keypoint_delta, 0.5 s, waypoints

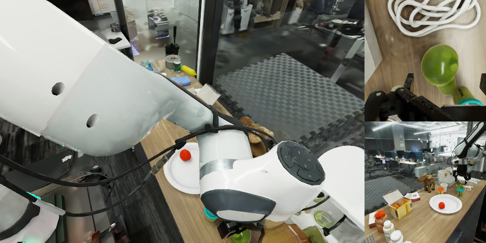R 160 566 145, -1 100 0, -94 0 -33, 83. Camera 644, 0 72 69, 100 0 0

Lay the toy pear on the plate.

R502537499499500494505501505
